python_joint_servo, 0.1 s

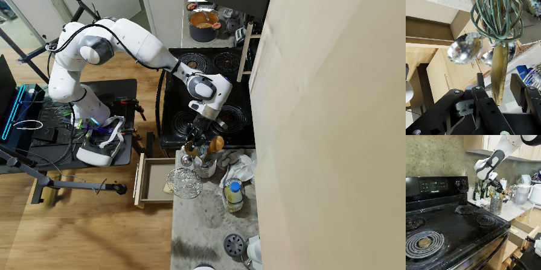R joints 1 38 -21 -88 -32 98 153, 530 -329 190, -52 -56 -64, 46 -82 34, 37. Camera 572 -733 1117, 3 44 -90, 100 -9 -1
arm.servo_j([0.011, 0.669, -0.358, -1.534, -0.565, 1.713, 2.664])
arm.gripper.move(0.037)

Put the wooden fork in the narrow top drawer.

arm.servo_j([0.031, 0.653, -0.384, -1.561, -0.532, 1.747, 2.669])
arm.gripper.move(0.034)
